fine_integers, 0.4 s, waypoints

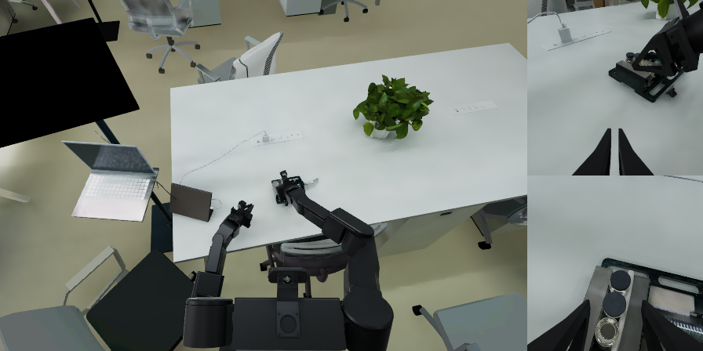R 634 -22 57, 69 33 -65, 44 -90 1, 47. L 516 122 78, 80 -52 -30, -55 -84 0, 6. Camera -82 46 1257, 55 1 -84, 0 -100 -1
63396,-2204,5720,-26269,-6103,-12186,4746,51557,12165,7785,21990,-6533,16080,644

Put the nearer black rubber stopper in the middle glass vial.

63211,-1993,8930,-26558,-5791,-11509,4816,51548,12177,7772,22003,-6527,16081,697
